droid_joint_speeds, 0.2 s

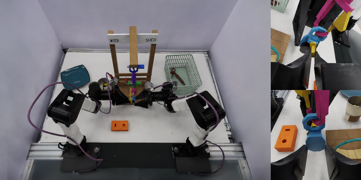R joints 27 101 35 54 -63 -8, 257 -2 118, -2 100 -9, 100 2 -6, 34. L joints -19 102 30 72 70 -32, 251 46 139, 3 -100 1, -85 -2 53, 6. Camera -165 14 956, 51 -1 -86, 0 -100 1

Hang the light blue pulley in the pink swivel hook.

[0.01, 0.01, 0.01, -0.02, 0.00, 0.01, 1.00, 0.03, 0.17, 0.06, 0.17, 0.03, -1.26, 1.00]
